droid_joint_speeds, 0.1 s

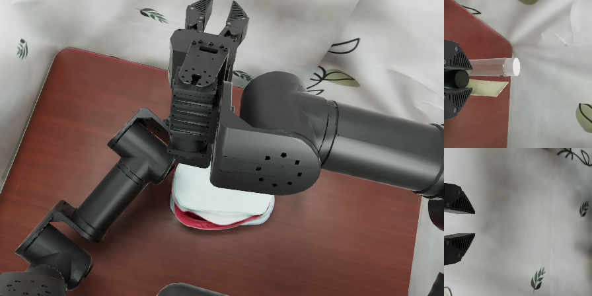R joints -107 -15 80 -104 39 -6 98, 512 100 446, 85 5 -52, -5 100 3, 29. L joints -17 19 -25 -97 5 20 -63, 424 -65 85, 9 -94 -34, -100 -9 0, 25. Camera 156 7 1018, 26 7 -96, 25 -97 0

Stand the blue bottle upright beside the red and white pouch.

[0.00, 0.00, 0.00, 0.00, 0.00, 0.00, 0.00, 0.72, -0.01, 0.01, 0.02, -0.14, 0.02, 0.17, -0.01, 0.88]
